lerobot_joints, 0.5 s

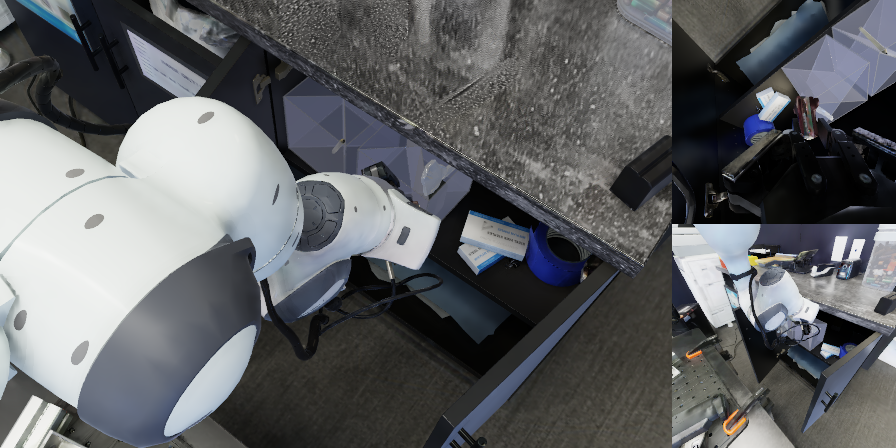R joints 1 63 4 -103 13 202 22, 719 29 -127, 58 2 -82, 47 81 35, 25. Camera 292 -200 733, 36 30 -88, 64 -77 0
{"j1.pos": 0.8, "j2.pos": 62.6, "j3.pos": 4.4, "j4.pos": -102.8, "j5.pos": 13.4, "j6.pos": 202.3, "j7.pos": 21.9, "grip.pos": 30}

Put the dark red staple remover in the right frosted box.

{"j1.pos": 3.3, "j2.pos": 66.4, "j3.pos": 3.1, "j4.pos": -101.2, "j5.pos": -1.1, "j6.pos": 206.8, "j7.pos": 21.0, "grip.pos": 0}
